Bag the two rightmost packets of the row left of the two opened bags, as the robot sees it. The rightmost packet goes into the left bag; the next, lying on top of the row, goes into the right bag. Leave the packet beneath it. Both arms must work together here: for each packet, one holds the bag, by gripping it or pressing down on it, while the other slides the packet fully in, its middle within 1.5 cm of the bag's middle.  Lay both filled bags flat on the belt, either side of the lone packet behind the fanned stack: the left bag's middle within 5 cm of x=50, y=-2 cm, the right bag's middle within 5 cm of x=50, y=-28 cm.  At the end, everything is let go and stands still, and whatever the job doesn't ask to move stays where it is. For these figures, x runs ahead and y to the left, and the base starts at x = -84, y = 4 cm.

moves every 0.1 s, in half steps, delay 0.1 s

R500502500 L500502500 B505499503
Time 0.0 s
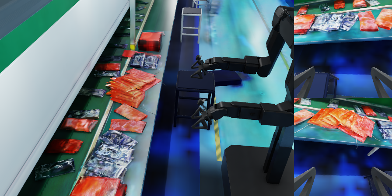C534 R578761706417552519513484598099e696740699 L564762569415553500509514599099e680740551

R503502506 L502502496 B510497506
R503502508 L502502496 B514496509
R503502506 B518495509
R502502504 B519494511
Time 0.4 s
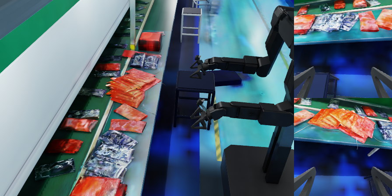C534 R575761706417552519512484598099e693740700 L562762569415553500508514599099e679740551

R502502504 B519494511
B519494510
B519494510
B520494511
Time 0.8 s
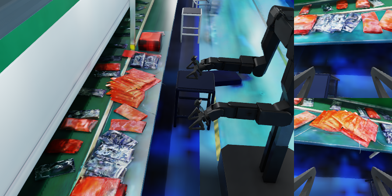C534 R569761704416552517510484598099e687740701 L559762567415553498506514599099e676740552

B520494511
B520494511
B520494511
B519493511
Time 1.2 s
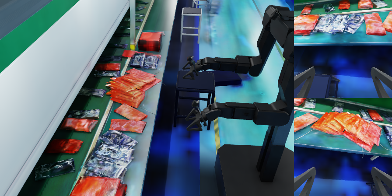C534 R562761703416552515507484598099e680740702 L555762565415553496504514599099e672740553

B519493510
B519493510
B519494510
B519494511
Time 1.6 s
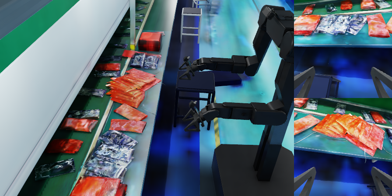C534 R557761701416552513505484599099e675740703 L552762564415553494502514599099e670740554

B519494511
B519494511
B519494511
B520494511
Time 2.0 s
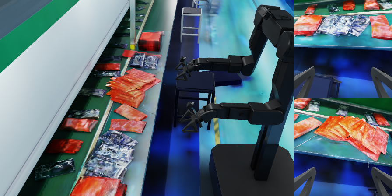C534 R550761699415552511503484599099e668740703 L549762561415553492500514599099e667740554

B520494510
B520494510
B519493510
B519493511
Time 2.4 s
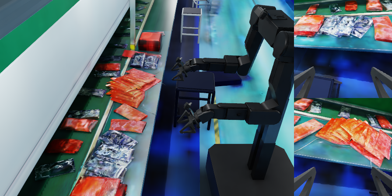C534 R543761697415552509501484599099e661740704 L545762559416553490497514599099e663740555

B519493511
B519494511
B519494511
B519494511
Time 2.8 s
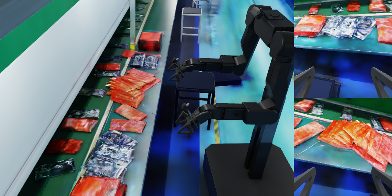C534 R537761695415552507499484599099e654740704 L542762557416553488495514599099e660740556

B519494511
B520494511
B520494510
B520493510
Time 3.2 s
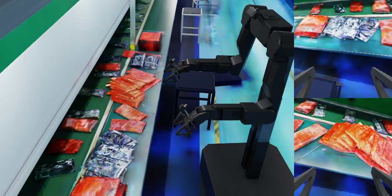C534 R531761693415552506497484599099e648740705 L539762555416553487493514599099e657740556

B519493510
B519493511
B519494511
B519494511
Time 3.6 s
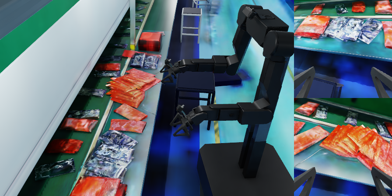C534 R525761690415552504494484599099e642740705 L536762553416553485491514599099e653740556

B519494510
B519494510
B519494511
B519493511
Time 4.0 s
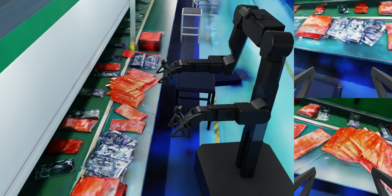C534 R519761688415552502492484598099e635740705 L532762551417553483489514598099e650740557

B519493511
B519493511
B519494510
B520494510
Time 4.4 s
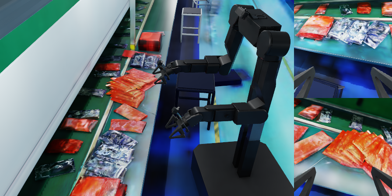C534 R512761685415552500490484598099e629740705 L529762548417553481486514598099e647740557

B520494511
B520494511
B519493511
B519493511
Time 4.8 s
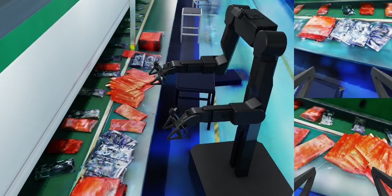C534 R506761682415552498488484598099e622740705 L526762546418553479484514598099e644740557

B519493510
B519494510
B519494511
B519494511
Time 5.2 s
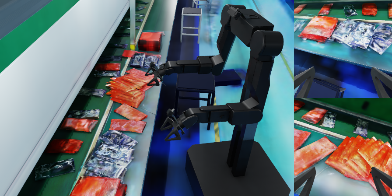C534 R500761680415552496486484598099e616740704 L523762544418553477482514597099e640740557

B519494511
B519494511
B519494510
B519494510
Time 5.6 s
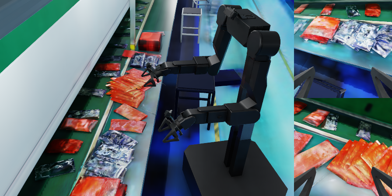C534 R494761676415552494483484597099e608740704 L520762541419553475480514597099e637740557

B519494511
B519494511
B519494511
B520494510
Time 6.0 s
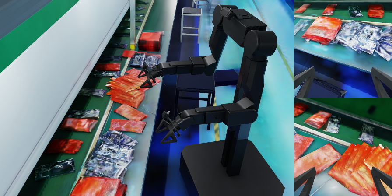C534 R488761673415552492481484597099e602740703 L517762538419553474477514596099e634740557

B520494510
B520494511
B520494511
B519494511
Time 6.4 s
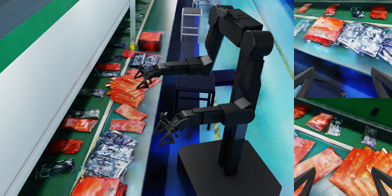C534 R482761670415552490479484596099e595740702 L514762536420553472475514596099e630740557

B519495510
B519495510
B519495510
B520495511
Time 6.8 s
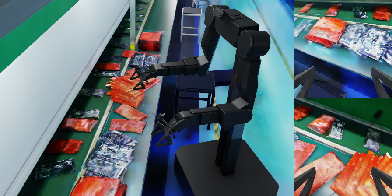C534 R477761667415552489477484596099e590740702 L512762533420553470474514595099e627740557

B520495511
B520495511
B520495511
B520495510
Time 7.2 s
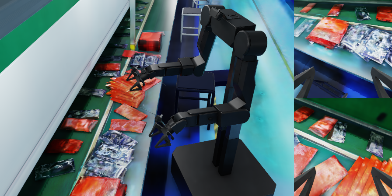C534 R471761663416552487475484595099e583740701 L509762530421553468471514595099e624740557

B519495510
B519495511
B519495511
B519495511
